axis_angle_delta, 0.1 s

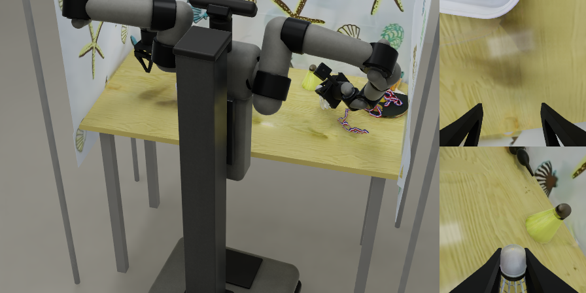R 415 -201 81, 52 74 -43, 83 -32 46, 21. L 286 337 130, 1 -1 -100, -100 9 -1, 56. Base. Camera -1504 -575 1332, 74 28 -61, 35 -94 0

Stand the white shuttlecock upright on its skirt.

right position: -0.5 0.6 -0.1; rotation: 0.78 0.24 -0.57 14.4; gripper: 0.7
left rotation: -0.53 0.43 0.73 0.1; gripper: 5.6
base: 0.0 0.0 0.0
